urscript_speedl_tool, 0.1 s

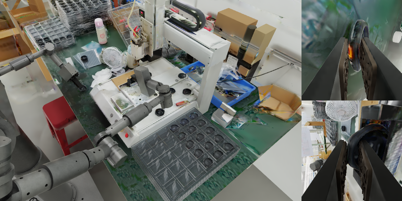R -94 770 887, -53 41 74, 28 91 -31, 11. L -487 975 1029, 61 70 -38, 59 -71 -37, 10. Camera 1007, 0 74 68, 100 0 0

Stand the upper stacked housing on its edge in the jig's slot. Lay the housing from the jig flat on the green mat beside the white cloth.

speedl(in_tool([0.001, 0.014, -0.002, 0.00, 0.00, 0.00]), a=5) # right
rq_move(233) # right
speedl(in_tool([0.000, 0.000, 0.000, 0.00, 0.00, 0.00]), a=5) # left
rq_move(238) # left
